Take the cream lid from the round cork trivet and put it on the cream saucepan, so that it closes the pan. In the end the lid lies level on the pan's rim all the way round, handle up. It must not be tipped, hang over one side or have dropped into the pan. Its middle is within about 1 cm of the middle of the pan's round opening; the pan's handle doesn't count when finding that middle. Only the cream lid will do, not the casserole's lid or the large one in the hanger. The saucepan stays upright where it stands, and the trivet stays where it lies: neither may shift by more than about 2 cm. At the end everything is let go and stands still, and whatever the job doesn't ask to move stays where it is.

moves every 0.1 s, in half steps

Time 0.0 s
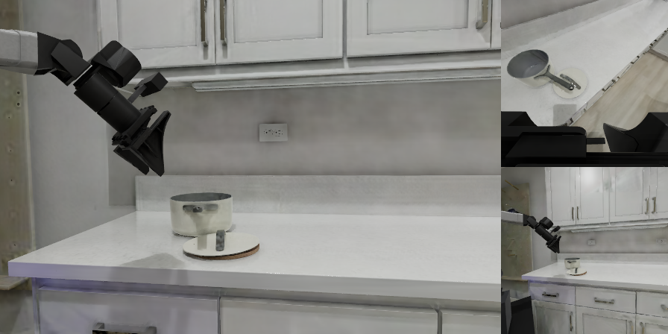C504 R452517424558567546562500422072

R510508506501492498473
R522516514502486497473
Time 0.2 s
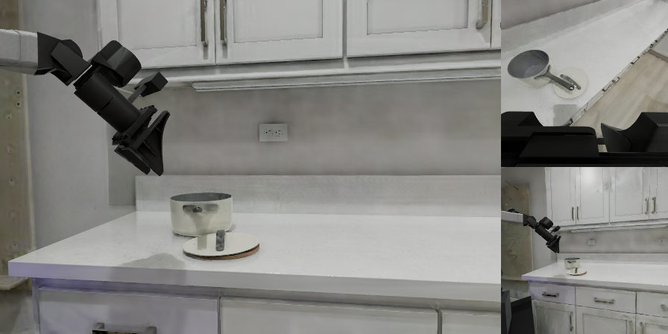C504 R452517424558566547563500422052

R538528526506474494484
R551548531507466493505
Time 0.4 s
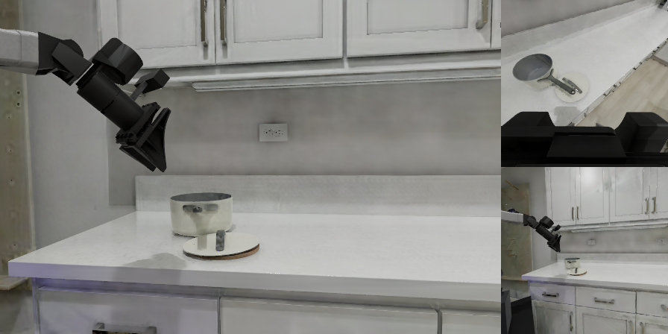C504 R455515426558562552567500426045

R559568538509458494500
R558580543510450492500
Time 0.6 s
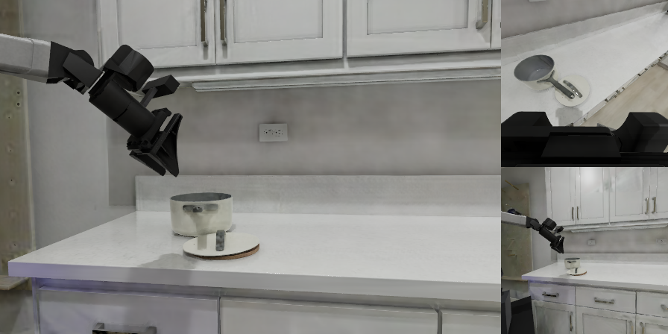C504 R460519429555560558573501431047

R555576548515448491500
R556568551520446487500
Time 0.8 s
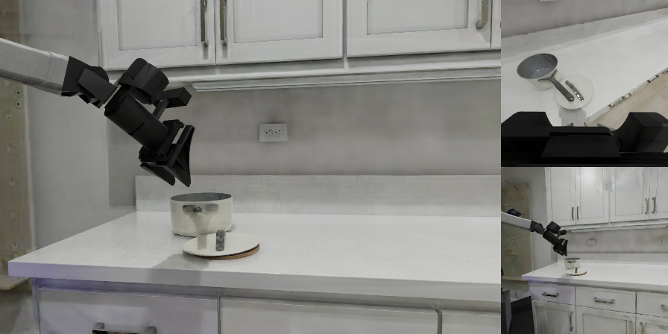C504 R464524432549557566580502439047

R553560551523446486500
R551558550524446484500
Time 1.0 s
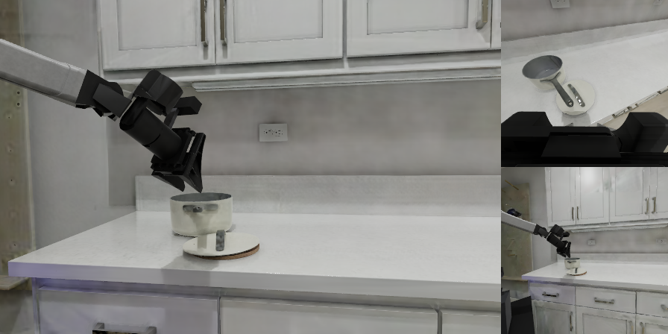C504 R469527435543551575586502449047

R547560550526448485500
R541560548526448488500
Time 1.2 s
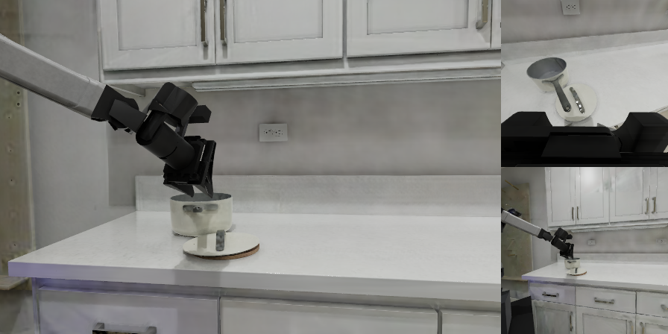C504 R473530439536545582591502459047

R534558547527450491500
R533550546529450492500
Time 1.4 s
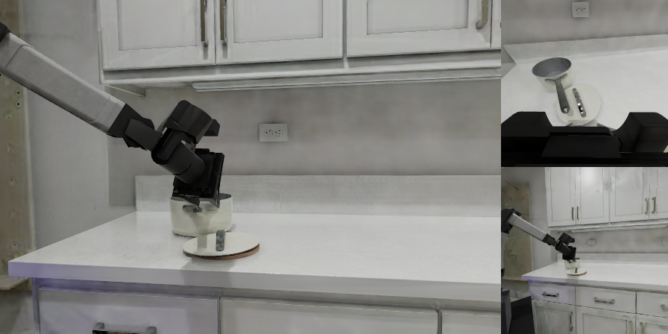C504 R475536442526540588595505469047

R532536548530454490500
R529526548531456488500
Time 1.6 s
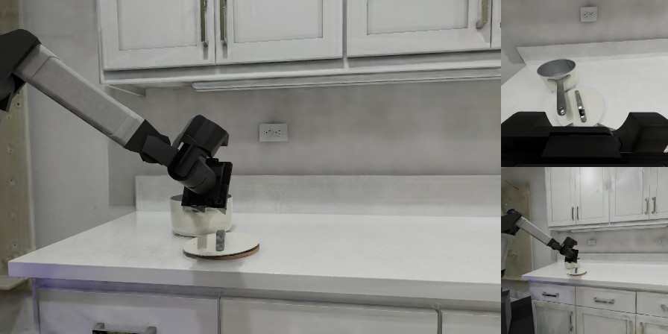C504 R478539446518533593598505480047

R520524548528458489500
R514530546526458492500
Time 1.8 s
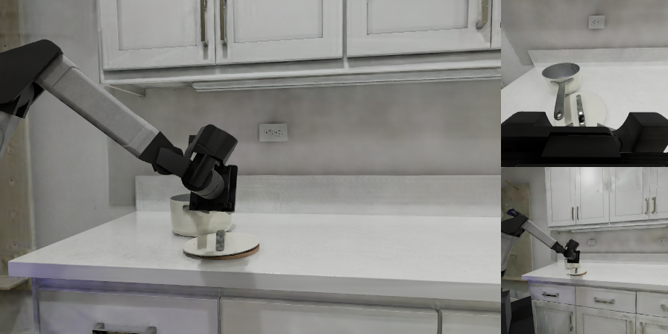C504 R479539450509526596599504489047

R509536543524460496500
R503542544523462498500
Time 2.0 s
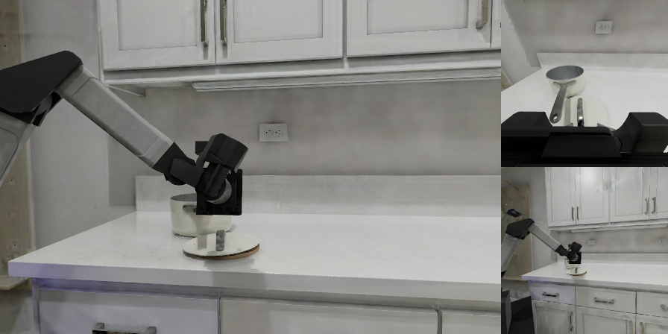C504 R480541453501521598600503498047

R494544543521464501500
R490542543518466502500
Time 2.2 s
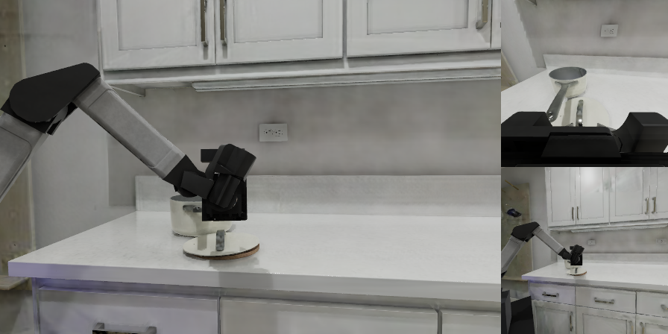C504 R481543456494516599600501506047

R487536537514470504500
R483532534511474505500
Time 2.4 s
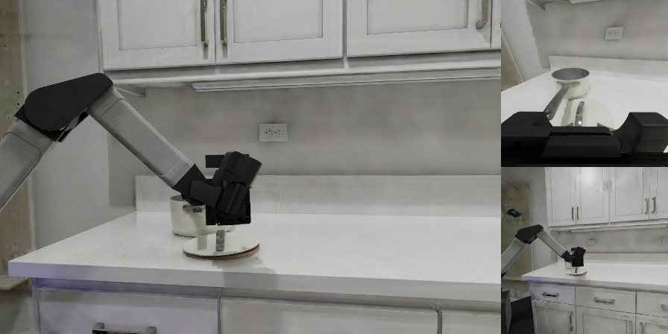C504 R481544458488512599599500512047

R481530531507478507500
R482532526505482508500
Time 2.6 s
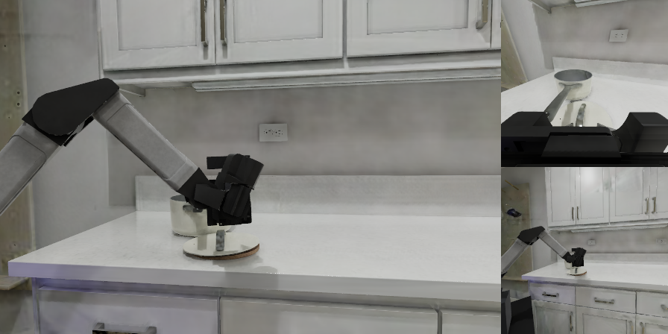C504 R480544460484510598599499516047

R482536522504484509500
R483536516501488510500
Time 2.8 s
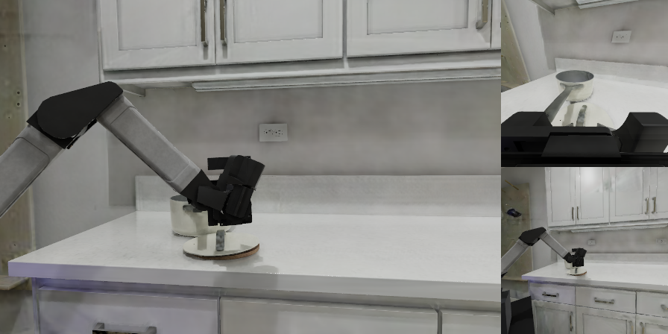C504 R480545461481509598598499519047

R485538517501488510500
R485540517501486510500
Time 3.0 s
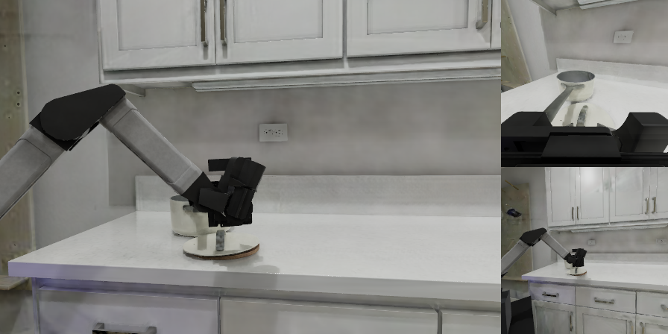C504 R480545462479508598598498521047

R487538518501488510500
R485538512498490511500
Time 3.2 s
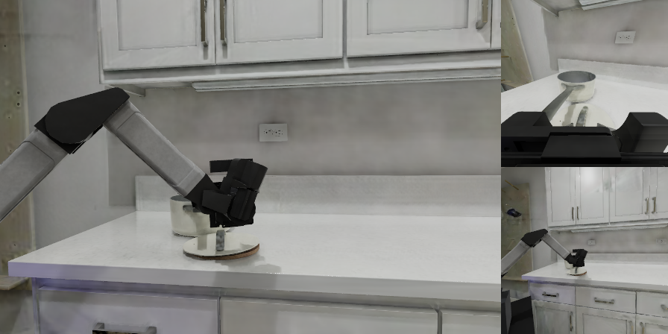C504 R480545463477507597597498523047

R484536507498492511500
R485534505496494510500
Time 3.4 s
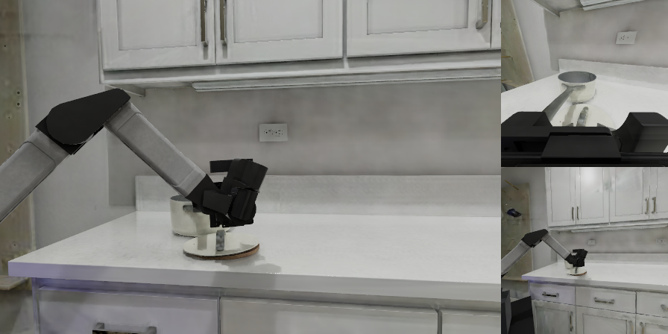C504 R480545464477507597597498524047

R486536503495496511500
R486536503495496511500
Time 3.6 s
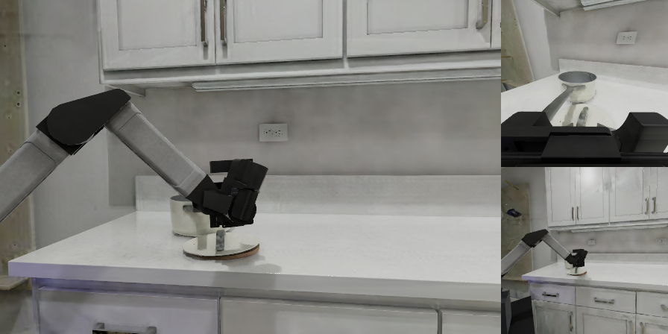C504 R479546464476507597597498524047

R486534503495496511500
R487528502496496510500
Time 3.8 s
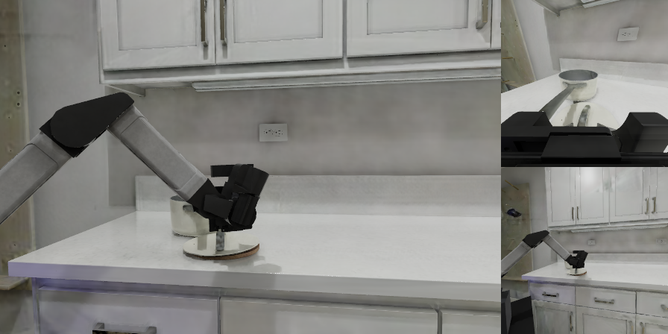C504 R478549464475507597597502525047

R493514500
hold
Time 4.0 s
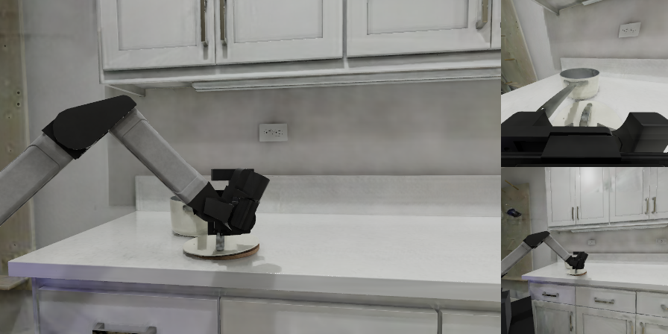C504 R478550464474507596596504526047

R503494499
R503494499
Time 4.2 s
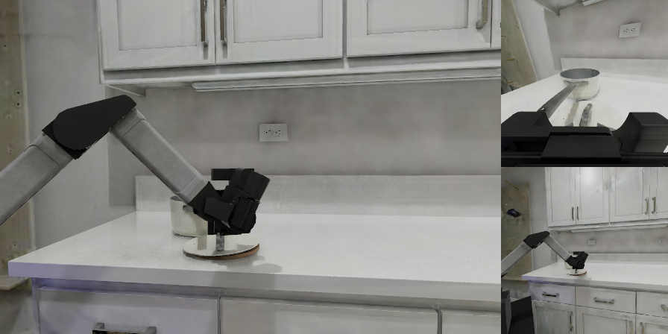C504 R478550464474507596596504526047

R503496499
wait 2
R499502506
R495506516
R492516528501496498500
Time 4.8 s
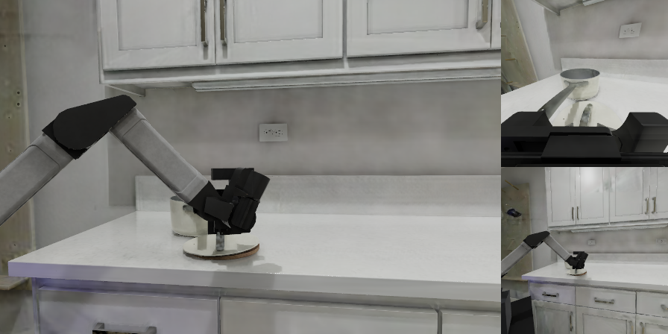C504 R477550465473507596596503527047

R489524538
R493524531
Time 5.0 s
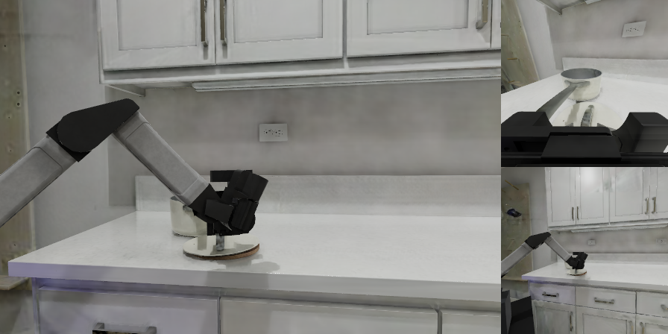C504 R475552468471507595596503529047

R496524526500498500500
R504518521501498498500
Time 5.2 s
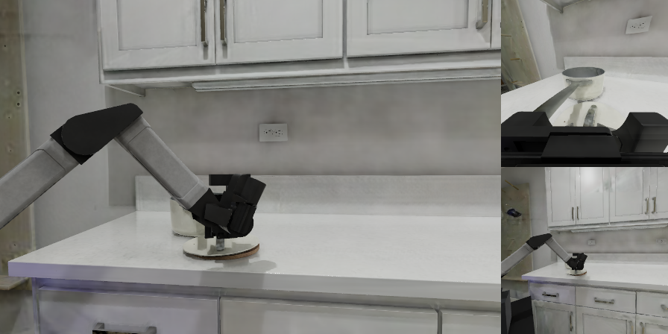C504 R474554469469507595595504531047

R507516519
R504516517502498497500
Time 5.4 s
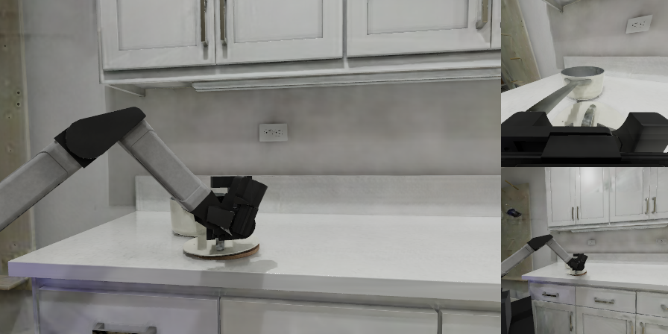C504 R475555470469507595595504531047

R499516516
R501514517
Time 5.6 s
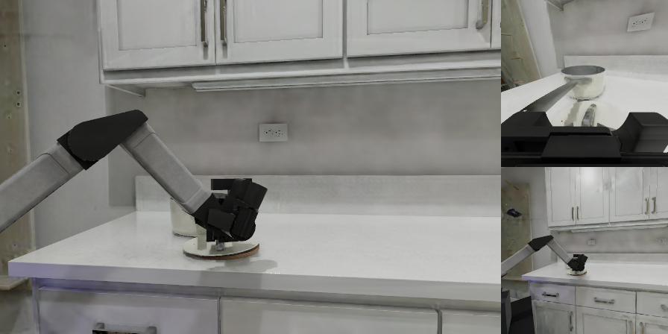C504 R474557471468507594595504532047

R501512514
R502510513
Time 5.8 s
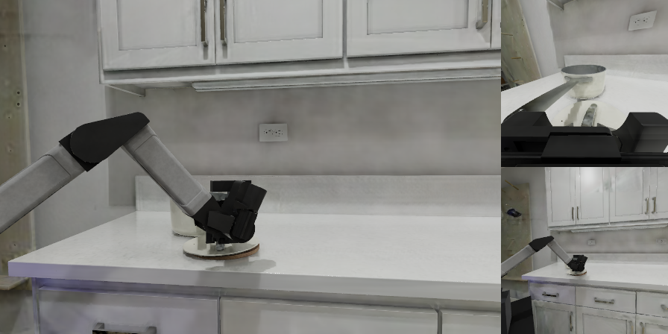C504 R474558472467507594595504532047

R504510512
R505508510
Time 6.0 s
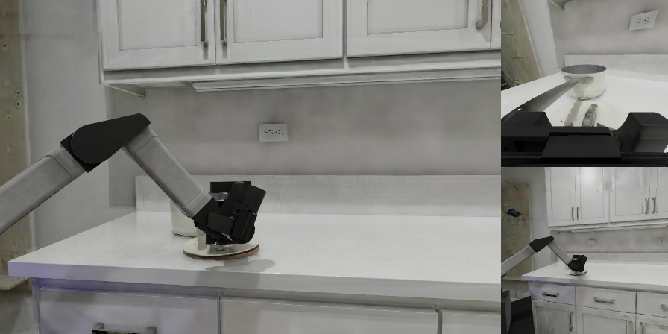C504 R474558472467507594594504533047

R505506508
R506502506
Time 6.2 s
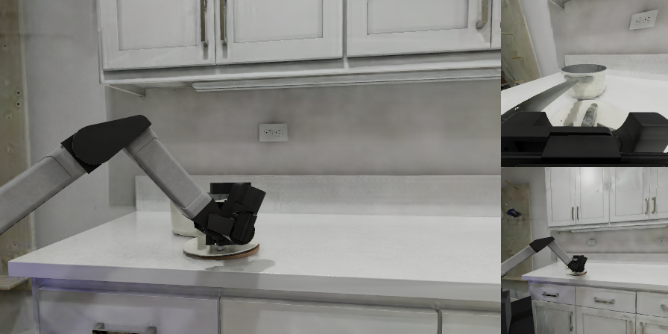C504 R473558473467507594594504533047

R506500506
R506502506
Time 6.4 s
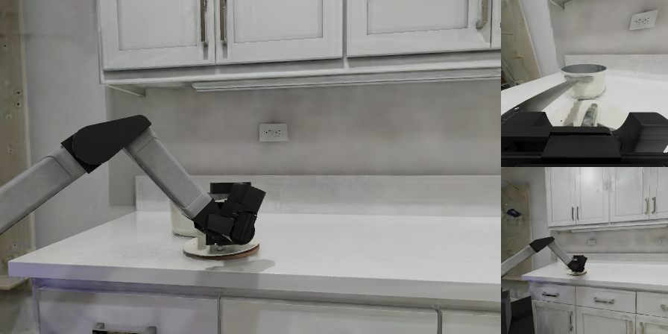C504 R474558473467507594594504533047

R506502506
R506502506
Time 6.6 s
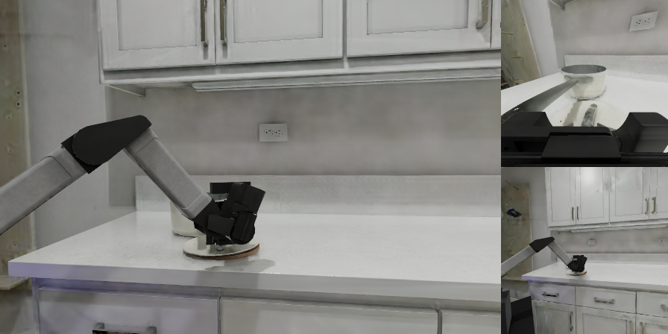C504 R474558473467506594594503533047

R504504505
R505502503
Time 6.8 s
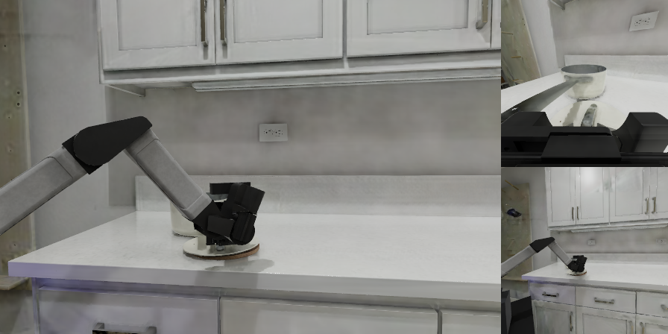C504 R474558473467506594595503533047

R504502500
hold
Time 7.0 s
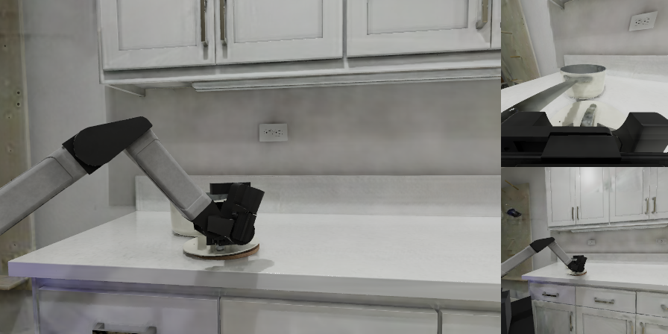C504 R474559473468507594595503532047

hold
hold
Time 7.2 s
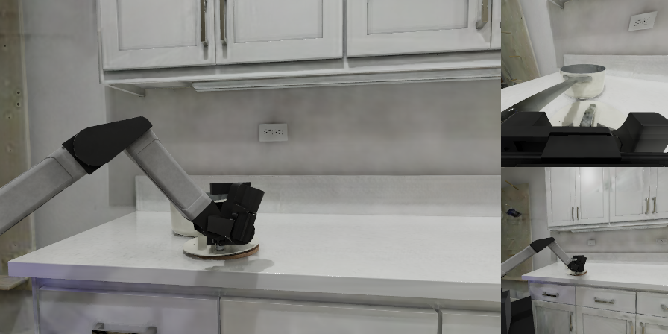C504 R474559473468507595595503532047

hold
R500500500500498500460
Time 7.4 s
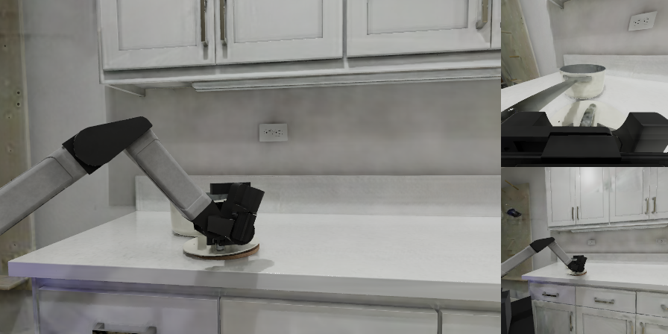C504 R474559474468507595595502532040

R500500500500498500460
R500500500499498502467
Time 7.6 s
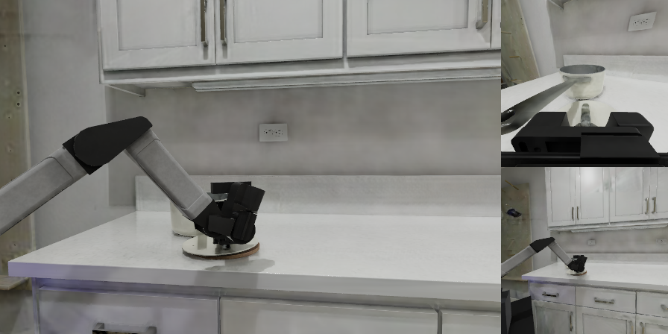C504 R474558474468507595595503532019

R497502498500498500482
R499502497498500499482
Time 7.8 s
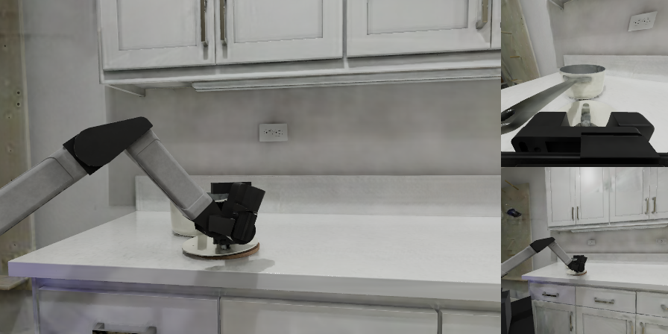C504 R474558474468507594595503532019

R497502498498500499482
R499492497
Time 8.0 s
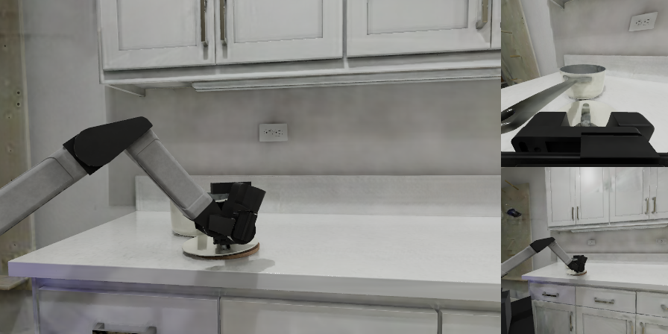C504 R474558474468507594595502532019

R501482498
R507466500
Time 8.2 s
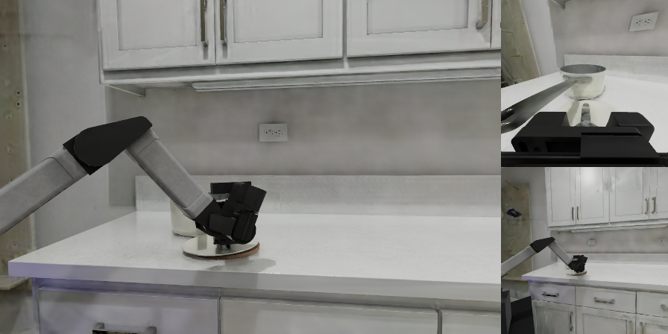C504 R474558474467507594594502533019

R512448500498504503490
R524432503
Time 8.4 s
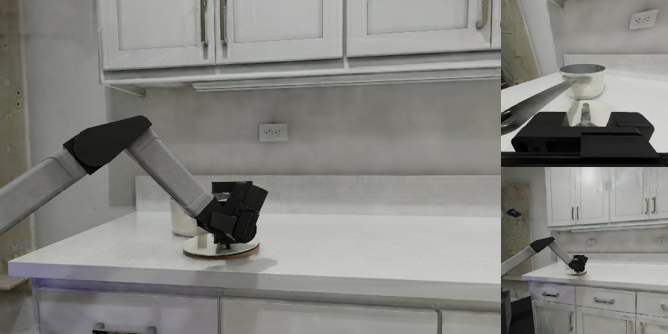C504 R475558474467508594595504532019

R537416504
R545412507503506495490
